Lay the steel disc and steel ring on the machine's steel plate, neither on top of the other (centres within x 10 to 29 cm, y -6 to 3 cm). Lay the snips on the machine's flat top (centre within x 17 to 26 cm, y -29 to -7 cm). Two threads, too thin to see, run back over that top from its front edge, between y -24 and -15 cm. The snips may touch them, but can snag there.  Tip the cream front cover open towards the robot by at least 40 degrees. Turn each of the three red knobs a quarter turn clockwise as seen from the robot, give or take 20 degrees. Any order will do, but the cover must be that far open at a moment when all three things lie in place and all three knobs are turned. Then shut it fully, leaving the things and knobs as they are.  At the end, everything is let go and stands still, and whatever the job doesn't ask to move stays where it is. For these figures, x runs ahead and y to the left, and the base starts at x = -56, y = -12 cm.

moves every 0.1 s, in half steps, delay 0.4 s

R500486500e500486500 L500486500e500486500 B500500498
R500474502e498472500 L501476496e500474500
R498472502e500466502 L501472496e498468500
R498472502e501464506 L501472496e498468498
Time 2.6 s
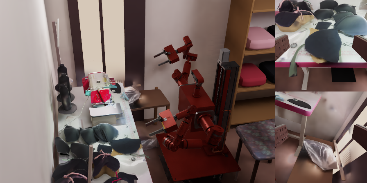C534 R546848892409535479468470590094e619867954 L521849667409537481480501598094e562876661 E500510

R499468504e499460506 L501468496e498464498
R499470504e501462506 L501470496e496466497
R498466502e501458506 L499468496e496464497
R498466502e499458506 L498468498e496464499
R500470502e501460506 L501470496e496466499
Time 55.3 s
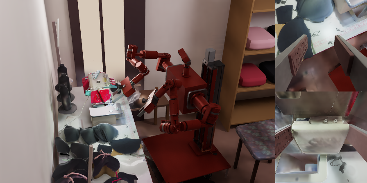C534 R461856764423562483480501598075e494810837 L509832687445582514524499597039e559827645 E488531

hold
hold
hold
hold
R518488503
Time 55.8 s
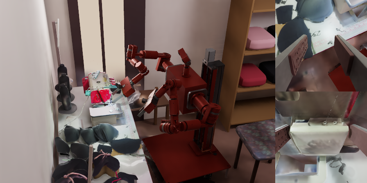C534 R460856764423561484480500598084e494810838 L509832687445582514524499597039e559827645 E488531

R537474507
R555456522498496498500
R565442537500492498500
R560440545500492498500
R556444544501492496500
R542458532501494496500e512460530
R527472522500494498500e511468524
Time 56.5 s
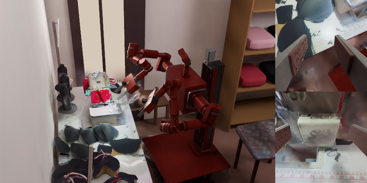C534 R471848768424562482476500597084e495805839 L509832687445582514524499597039e559827645 E488531

R510486512
R502496502
hold
hold
hold
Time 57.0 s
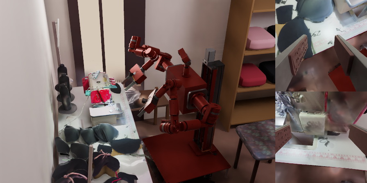C534 R481838776427564478471500596084e498796845 L509832687445582514524499597039e559827645 E488531

hold
hold
hold
hold
hold
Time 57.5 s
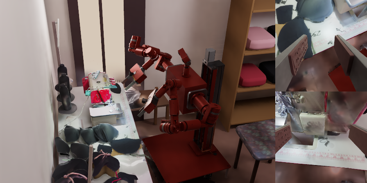C534 R481838776427564478471500596084e498796846 L509832687445582514524499597039e559827645 E488531

hold
hold
hold
hold
